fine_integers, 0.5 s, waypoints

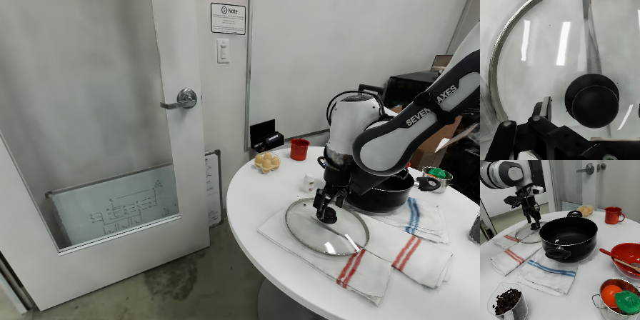R 631 165 57, -2 -2 -100, 2 100 -2, 84. Camera 354 706 517, 71 -53 -47, -59 -81 2
63094,16466,5694,-341,-31200,257,8420

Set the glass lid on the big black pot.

63468,16499,5544,-212,-31407,-43,8420
